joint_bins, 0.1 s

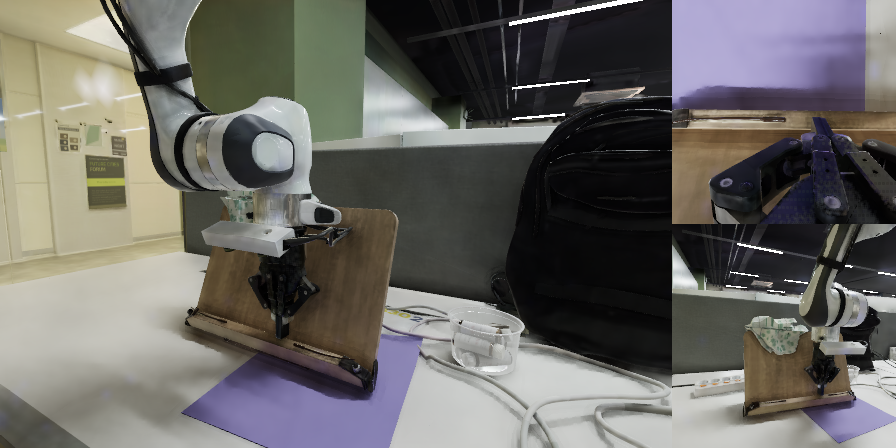R joints -4 21 1 -138 2 159 -1, 495 -24 64, 0 0 -100, 7 100 0, 0. Camera 85 -328 298, 88 45 -12, 46 -89 2

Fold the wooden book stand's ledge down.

128 128 128 126 128 130 128 1
